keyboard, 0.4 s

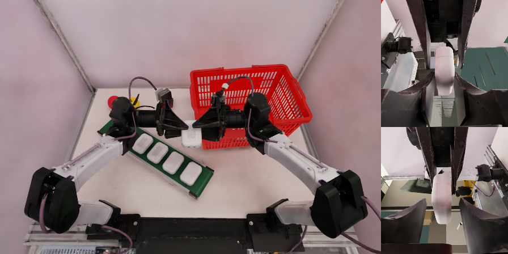R 7 531 355, -100 1 0, 1 100 0, 55. L -29 531 364, 100 -2 0, -2 -100 -2, 27. Camera 872, -2 83 56, 100 2 0

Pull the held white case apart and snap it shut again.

R> w1 x41 L> s1 e1 x27
